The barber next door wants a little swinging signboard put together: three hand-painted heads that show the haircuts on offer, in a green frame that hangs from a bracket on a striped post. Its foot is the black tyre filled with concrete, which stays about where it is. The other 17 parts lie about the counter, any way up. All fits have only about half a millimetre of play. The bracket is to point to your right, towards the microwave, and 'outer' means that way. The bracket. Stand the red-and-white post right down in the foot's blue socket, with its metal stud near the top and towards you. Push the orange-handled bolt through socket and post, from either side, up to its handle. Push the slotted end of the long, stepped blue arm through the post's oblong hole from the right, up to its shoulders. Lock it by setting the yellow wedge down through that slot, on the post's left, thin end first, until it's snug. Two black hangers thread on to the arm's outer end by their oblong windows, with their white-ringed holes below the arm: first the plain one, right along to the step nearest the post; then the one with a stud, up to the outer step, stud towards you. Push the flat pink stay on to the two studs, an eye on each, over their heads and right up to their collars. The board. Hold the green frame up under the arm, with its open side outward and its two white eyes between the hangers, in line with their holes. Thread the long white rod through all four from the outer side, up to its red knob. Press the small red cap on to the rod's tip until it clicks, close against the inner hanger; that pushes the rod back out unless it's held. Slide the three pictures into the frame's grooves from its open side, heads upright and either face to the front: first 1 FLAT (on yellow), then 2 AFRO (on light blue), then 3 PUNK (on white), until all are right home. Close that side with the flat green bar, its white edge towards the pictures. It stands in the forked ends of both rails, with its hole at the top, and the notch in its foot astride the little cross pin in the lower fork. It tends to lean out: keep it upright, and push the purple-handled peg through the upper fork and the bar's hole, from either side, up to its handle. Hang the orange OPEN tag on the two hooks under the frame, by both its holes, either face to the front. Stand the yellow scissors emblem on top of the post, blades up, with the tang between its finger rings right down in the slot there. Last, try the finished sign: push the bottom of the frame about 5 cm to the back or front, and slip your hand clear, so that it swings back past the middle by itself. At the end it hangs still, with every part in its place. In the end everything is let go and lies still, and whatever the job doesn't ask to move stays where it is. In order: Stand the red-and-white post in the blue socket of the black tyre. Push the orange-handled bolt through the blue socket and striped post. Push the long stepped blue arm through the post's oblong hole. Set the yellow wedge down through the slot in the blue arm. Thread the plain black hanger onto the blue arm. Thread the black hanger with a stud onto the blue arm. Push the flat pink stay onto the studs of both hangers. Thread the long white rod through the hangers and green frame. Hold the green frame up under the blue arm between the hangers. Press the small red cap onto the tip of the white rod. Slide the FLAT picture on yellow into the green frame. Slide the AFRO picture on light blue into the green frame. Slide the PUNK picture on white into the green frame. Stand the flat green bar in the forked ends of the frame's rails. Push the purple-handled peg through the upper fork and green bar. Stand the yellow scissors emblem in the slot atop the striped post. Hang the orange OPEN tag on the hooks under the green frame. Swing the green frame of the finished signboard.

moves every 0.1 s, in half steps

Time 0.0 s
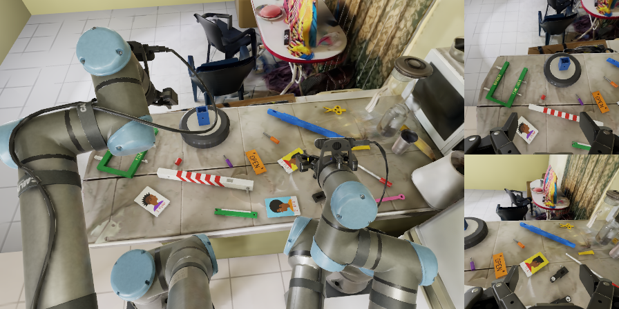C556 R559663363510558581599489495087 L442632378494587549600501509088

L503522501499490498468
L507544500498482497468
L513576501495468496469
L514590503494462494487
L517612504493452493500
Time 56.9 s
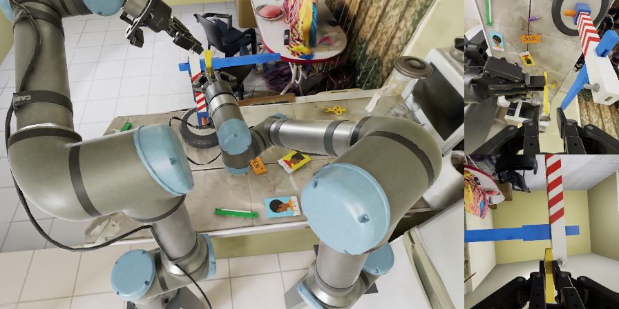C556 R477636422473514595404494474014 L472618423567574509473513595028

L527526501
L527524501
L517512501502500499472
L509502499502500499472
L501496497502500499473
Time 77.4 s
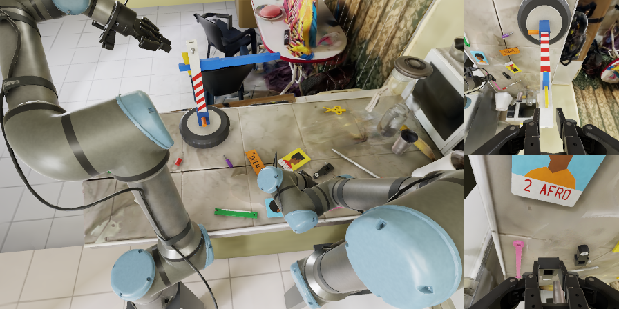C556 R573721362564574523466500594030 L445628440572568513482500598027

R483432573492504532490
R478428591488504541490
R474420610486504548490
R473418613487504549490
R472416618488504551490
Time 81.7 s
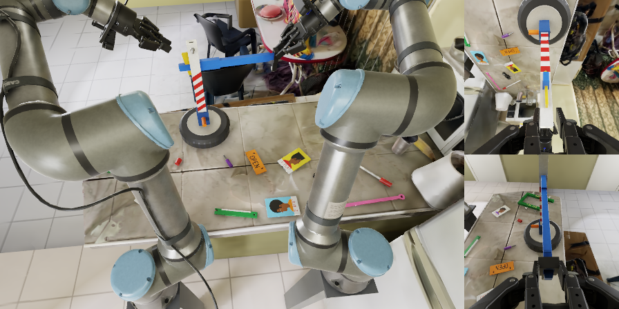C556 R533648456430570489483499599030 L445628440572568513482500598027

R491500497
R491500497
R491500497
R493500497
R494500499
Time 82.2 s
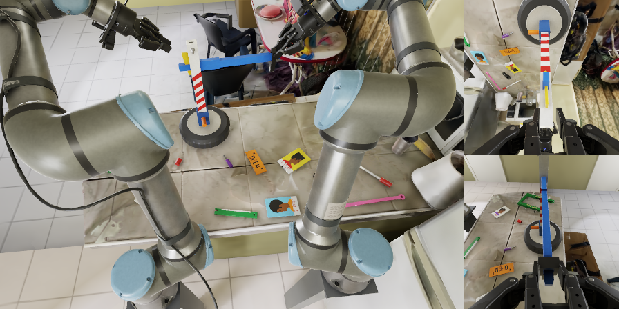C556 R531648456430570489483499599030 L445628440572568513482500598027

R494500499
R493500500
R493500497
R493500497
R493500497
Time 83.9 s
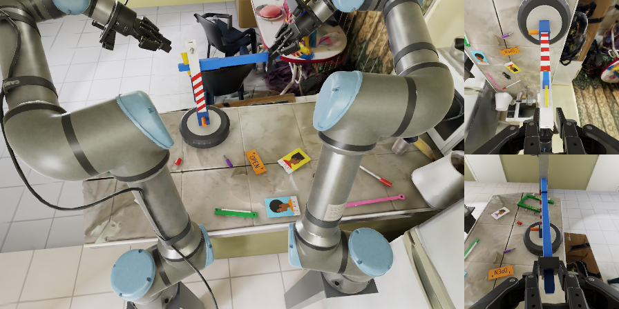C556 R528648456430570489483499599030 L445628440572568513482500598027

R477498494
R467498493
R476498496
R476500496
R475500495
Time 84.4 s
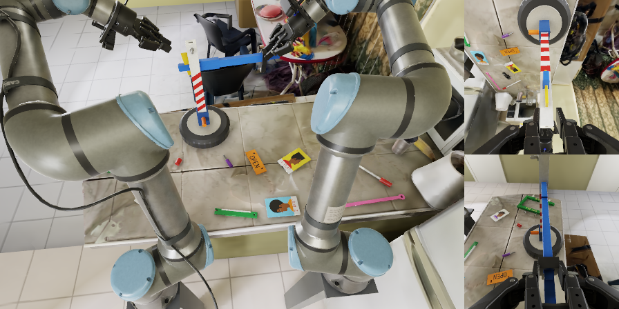C556 R522648455430570489483499599030 L445628440572568513482500598027

R467500493
R471500495
R471498495
R471498495
R468498495
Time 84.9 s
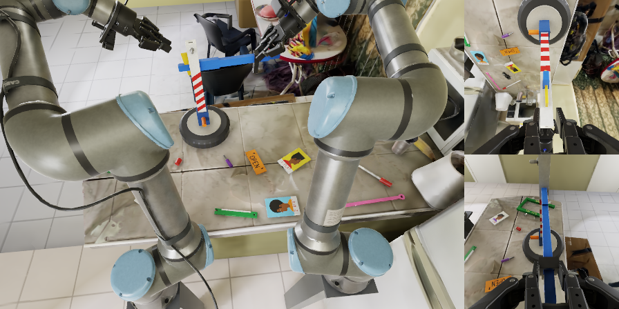C556 R515648453430570489483499599030 L445628440572568513482500598027

R472500494
R471500492
R470500494
R468498495
R471500495
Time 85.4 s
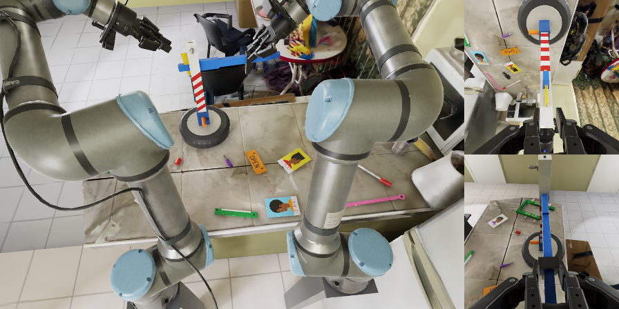C556 R509648452430570489483499599030 L445628440572568513482500598027

R471500495
R470500494
R468498495
R471500495
R471500495
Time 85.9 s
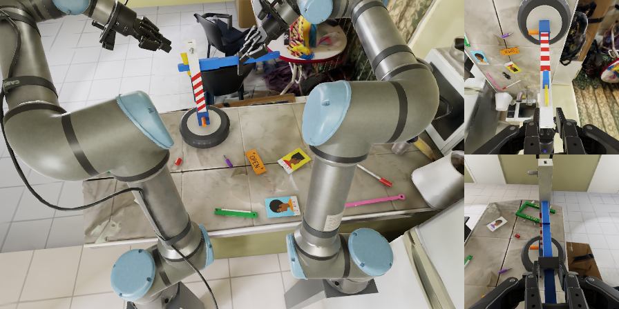C556 R502648451430570489483499599030 L445628440572568513482500598027

R471500495
R470500494
R471500495
R482502498
R484502498
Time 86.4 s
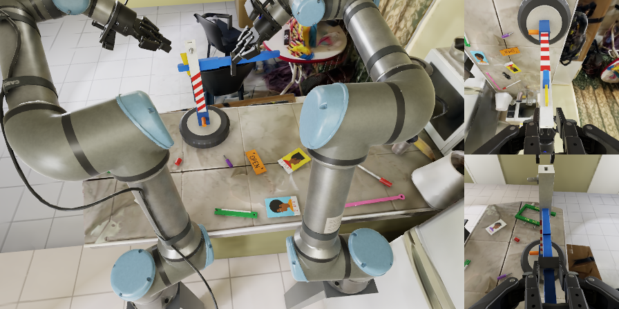C556 R496647450430570489483499599030 L445628440572568513482500598027

R484502498
R479502497
R479504497
R482504498
R484502498
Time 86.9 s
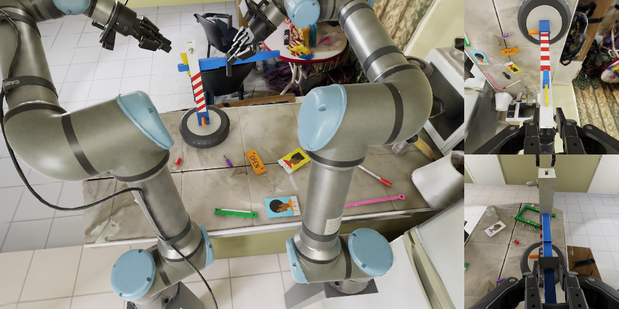C556 R492647449430570489483499599030 L445628440572568513482500598027

R487502499
R487502499
R487502499
R488502500
R490502499
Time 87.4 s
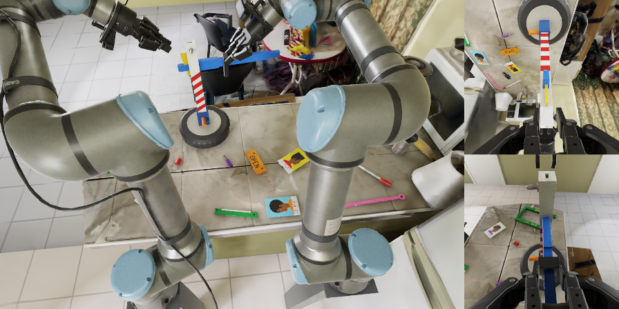C556 R489647449430570489483499599030 L445628440572568513482500598027

R490502499
R493502500
R493502500
R493502500
R493502500
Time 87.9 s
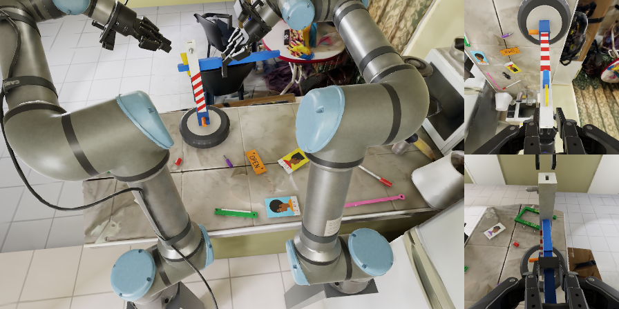C556 R488647448430570489483499599030 L445628440572568513482500598027

R493502500
R496502501
R496502501
R493502500
R493502500
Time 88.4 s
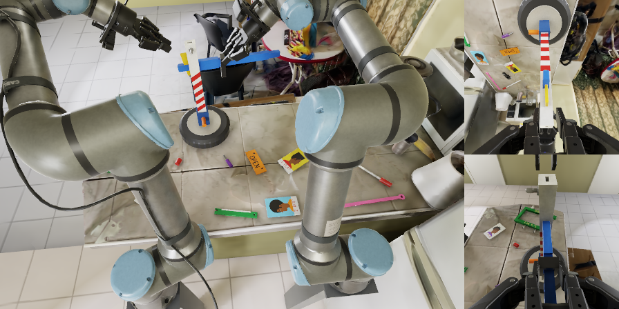C556 R487647448430570489483499599030 L445628440572568513482500598027

R493502500
R493502500
R493502500
R493502500
R496502501
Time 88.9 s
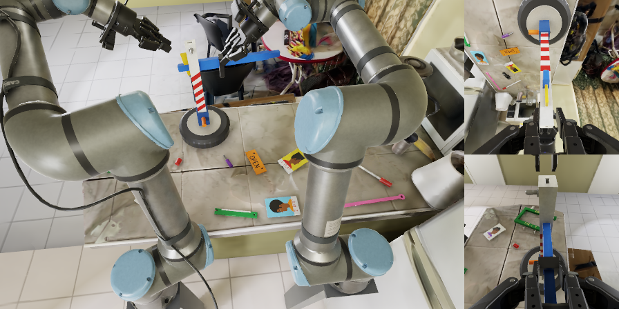C556 R485647448430570489483499599030 L445628440572568513482500598027

R498502501
hold
hold
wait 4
R500500500500500500514
R500500500500500500514
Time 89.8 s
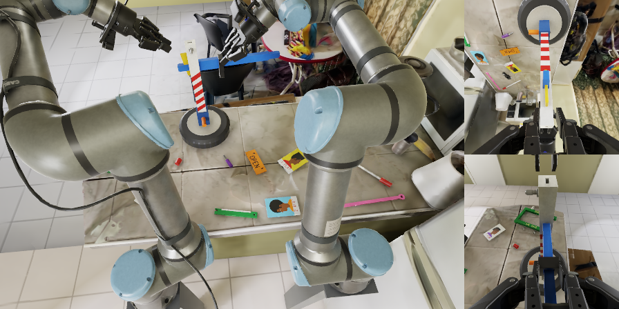C556 R485648448430570488483499599030 L445628440572568513482500598027

R500500500500500500514
R500500500500500500510
hold
hold
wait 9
R517484504
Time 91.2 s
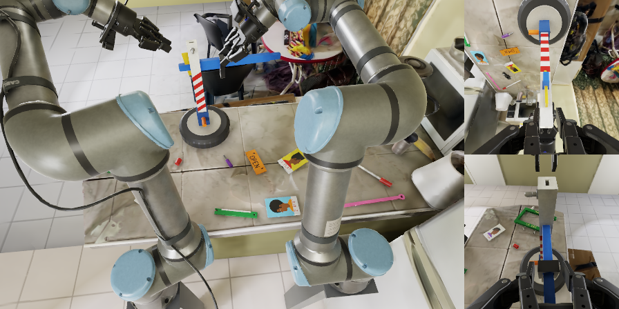C556 R485648448430570488483499599044 L445628440572568513482500598027

R535468506
R555450505
R563444502
R571452485502496496515
R575466473505494492515
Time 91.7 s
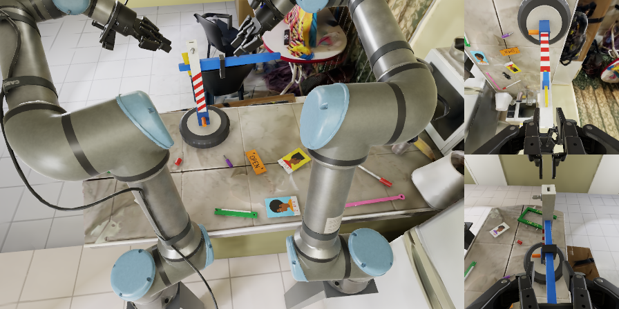C556 R498638448431571488482500598050 L445628440572568513482500598027

R589488447506490487515
R602502436506488484500
R613520424507486481500
R616530425507486481500
R616548422507488481500
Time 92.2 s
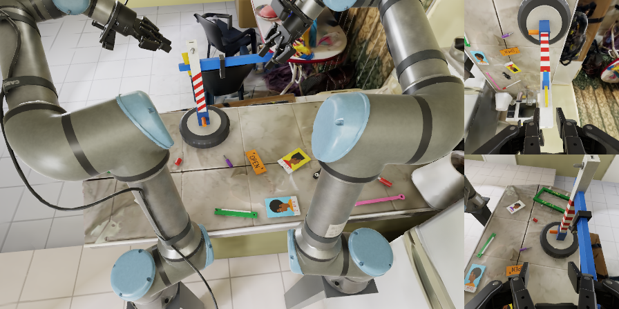C556 R520640434441579485473498596059 L445628440572568513482500598027

R613558424508488483500
R606570429508488483500
R604576432506488484500
R599586436505488485500
R596592438505490485500
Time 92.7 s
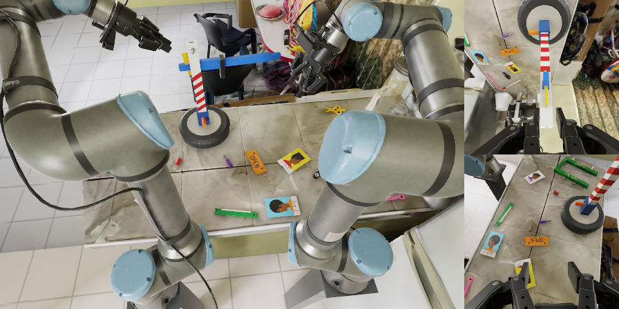C556 R546659417454587484463498593059 L445628440572568513482500598027

R591598441506490484500
R589602442507490486500
R584604446506490487500
R581608445504490488500
R577612450504492488500
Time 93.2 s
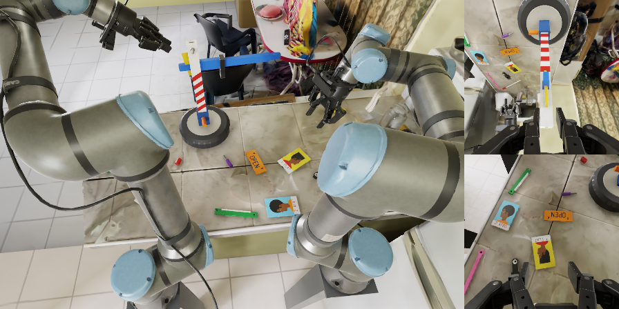C556 R566683404465592484456498590059 L445628440572568513482500598027

R575614451504492488500
R574618452504492488500
R572618453504492488500
R565612457505492490500
R559606462503492491500
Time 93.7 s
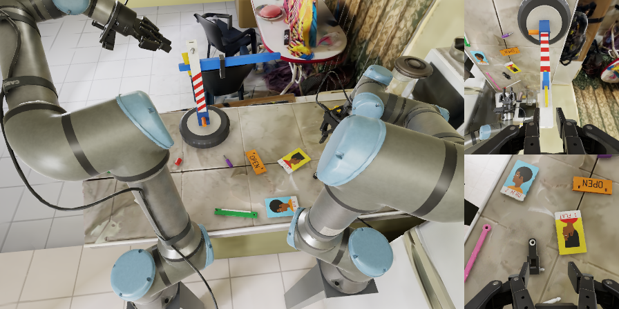C556 R582710394474596486450499587059 L445628440572568513482500598027

R546588468503494493500
R537572473501496494500
R520538487
R508516495
hold
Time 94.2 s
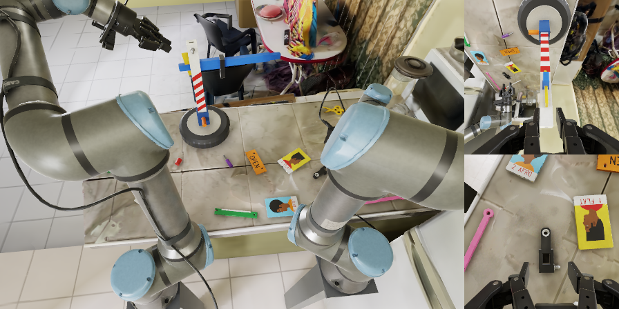C556 R588721390478596486448500585059 L445628440572568513482500598027

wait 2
R495520496
R491542494
R487558492
R487560492500498500500
R487554492
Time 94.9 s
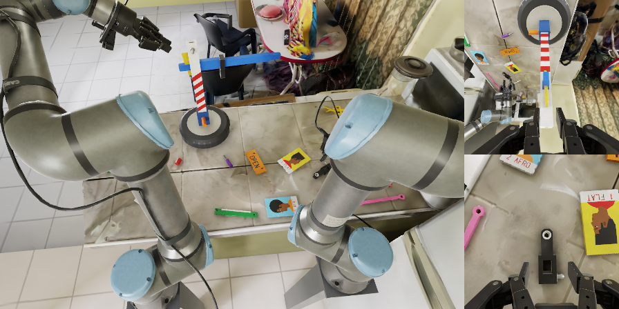C556 R586731389478597486447500585059 L445628440572568513482500598027

R487548492
R492528495500500500460
R494512499500500500460
R498500501500500500460
R497500499500500500460
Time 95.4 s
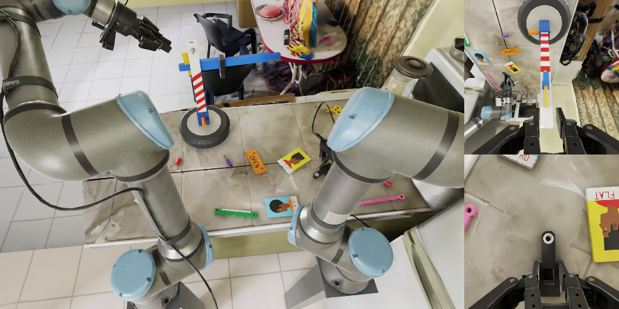C556 R585735388478597486447500585030 L445628440572568513482500598027

R499500498500500500470
R500500500500500500470
R500500500500500500470
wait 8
R500478500
R500456500
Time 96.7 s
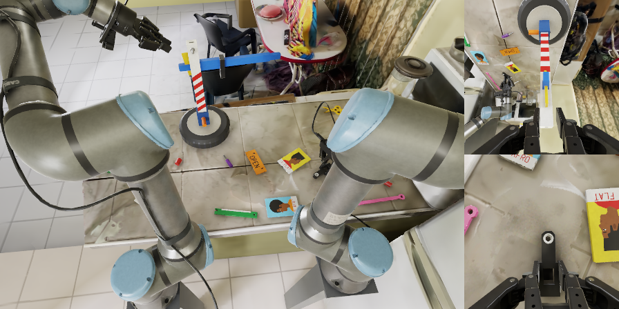C556 R585735388478597486447500585030 L445628440572568513482500598027

R497432507506496501490
R495428510508492502490
R489434524516482506490
R486444533523476509490
R477448546535464513490
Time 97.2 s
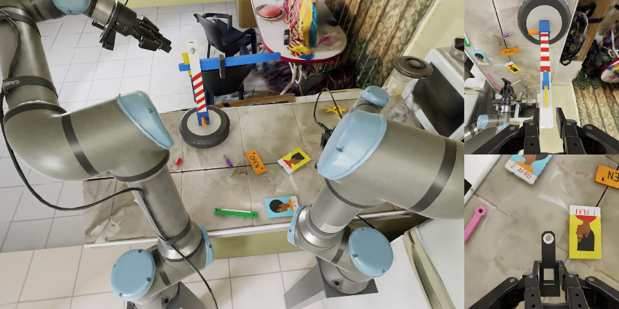C556 R583720391476597492439491579030 L445628440572568513482500598027

R474444555541460516490
R471442562547452517490
R469440563547452517490
R469438566549450516490
R469436566548450519490
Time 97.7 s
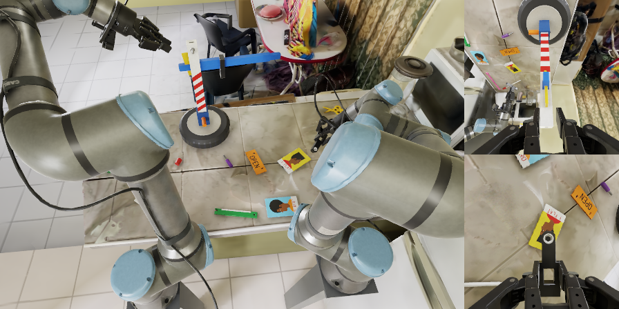C556 R575706406460590516419457539030 L445628440572568513482500598027

R469436566548450519490
R469436563548450519490
R468438564548452519490
R469440563548452519490
R469438563548450519490
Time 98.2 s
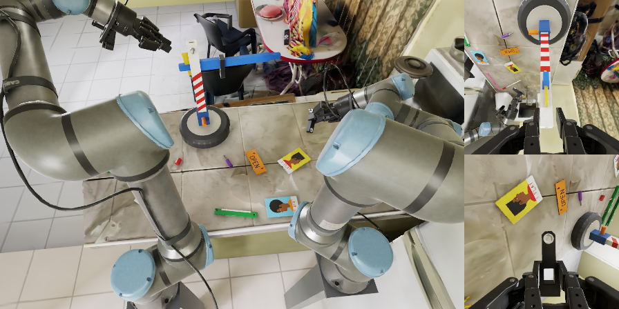C556 R567691421438573528422439486030 L445628440572568513482500598027

R468438561550450518490
R468438561550450518490
R467440562548452519490
R467438562547450517490
R467438560547450517490
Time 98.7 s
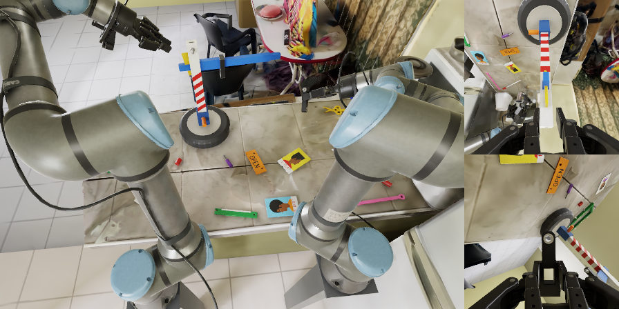C556 R560677435418552523447445436030 L445628440572568513482500598027

R467438560547450517490
R469442558547452517490
R469442558545454518490
R469444556545454518490
R471444555544454517490
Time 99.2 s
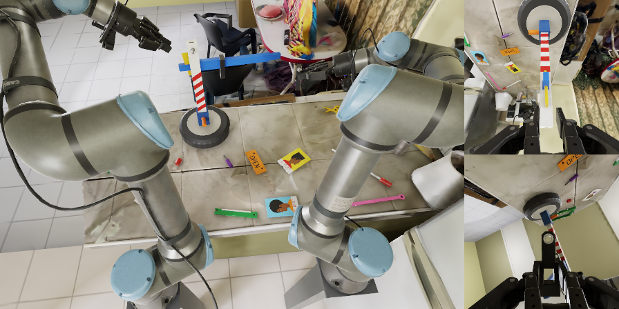C556 R553663448406534505484470406030 L445628440572568513482500598027

R471446555544454517490
R476454547538460514490
R478462540532466513490
R481474526524476508490
R481480522519480507490
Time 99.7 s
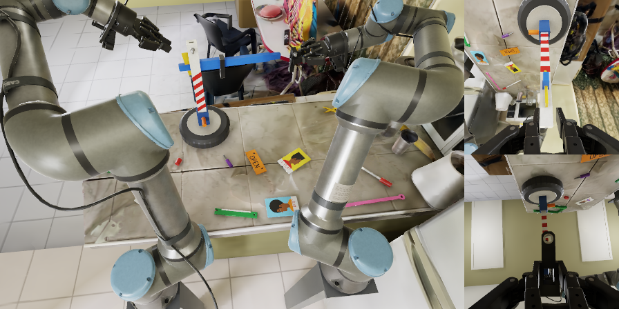C556 R548654457404526487512495401030 L445628440572568513482500598027

R470490510510488505490
R463494502505494504490
R472500497
R489498498
hold
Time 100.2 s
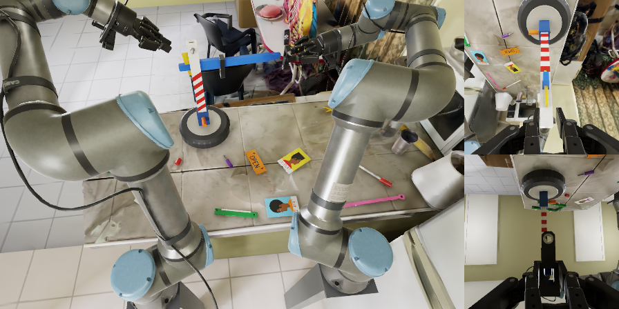C556 R542652458404524484517500401030 L445628440572568513482500598027

hold
R494498499
R490498499
R487498499
R489498498
R493498497
R493498497
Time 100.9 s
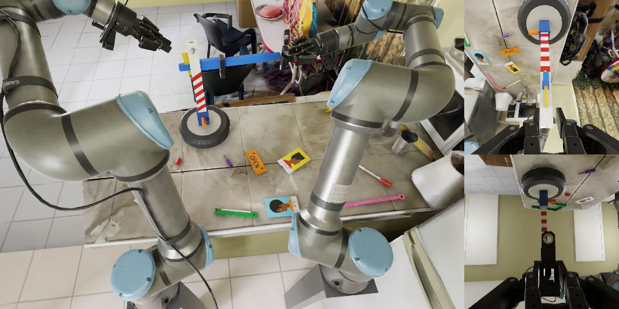C556 R540652457404524484517500401030 L445628440572568513482500598027

R492498498
R492498498
R493498500
R494498499
R493498500
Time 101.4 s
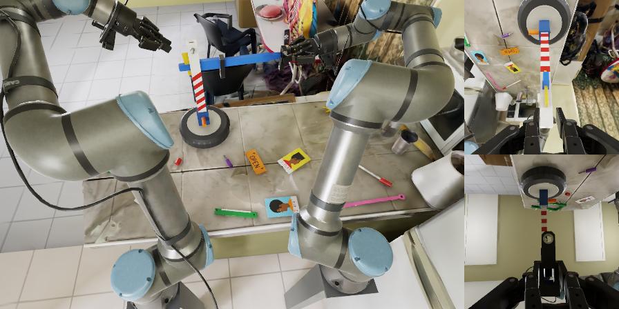C556 R539652457404524484517500401030 L445628440572568513482500598027

R494498499
R494500499
R494500499
R492500498
R494498499
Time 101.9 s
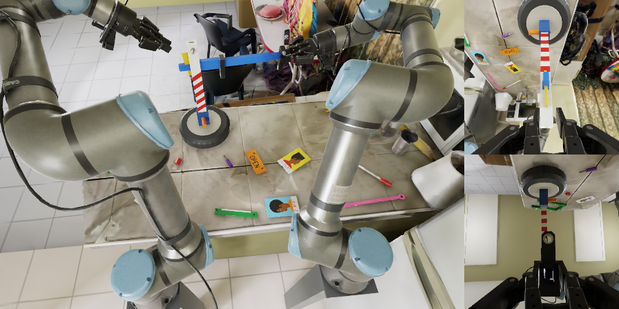C556 R538652457404524484517500401030 L445628440572568513482500598027

R494498499
R494498499
R494498499
R494498499
R496500501
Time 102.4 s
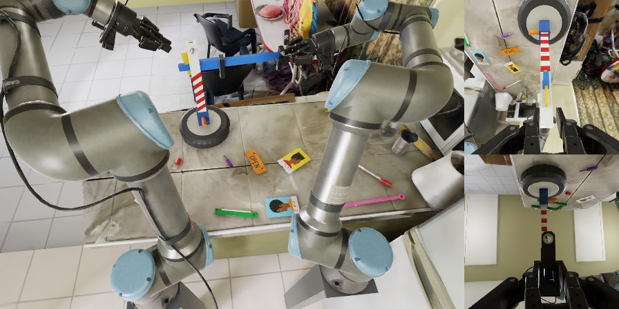C556 R537652457404525484517500401030 L445628440572568513482500598027

R497500499
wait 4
R494498499
R487498499
R483498496
R484500498
